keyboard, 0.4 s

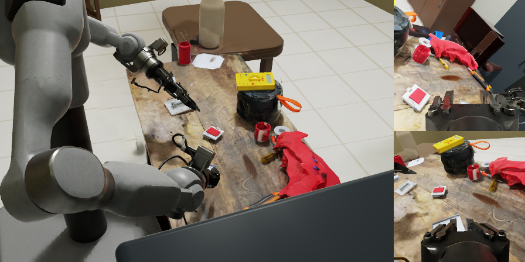R 43 823 874, 26 53 81, 87 23 -43, 16. L -3 762 1077, 71 43 -56, -24 -60 -76, 47. Camera 908, 0 62 78, 100 0 0

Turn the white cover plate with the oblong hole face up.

R> d1 f19 s4 k6 q5 l3 L> a2 r4 s7 k6 q3 j3 x5
